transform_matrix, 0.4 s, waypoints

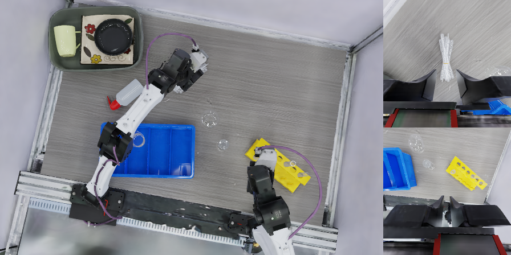R 185 -237 256, 54 4 -84, 12 -99 3, 16. L 516 55 83, 45 -37 -81, -64 -77 0, 53. Camera 147 -22 1526, 12 1 -99, 18 -98 1
right matrix: 0.832 0.123 0.541 0.185 0.119 -0.992 0.042 -0.237 0.542 0.029 -0.840 0.256; gripper: 0.016
left matrix: 0.625 -0.638 0.450 0.516 -0.517 -0.770 -0.373 0.055 0.585 0.000 -0.811 0.083; gripper: 0.053

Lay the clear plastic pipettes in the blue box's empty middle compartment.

right matrix: 0.836 0.180 0.518 0.178 0.157 -0.984 0.089 -0.258 0.525 0.007 -0.851 0.265
left matrix: 0.625 -0.637 0.452 0.515 -0.512 -0.771 -0.378 0.055 0.589 0.005 -0.808 0.083
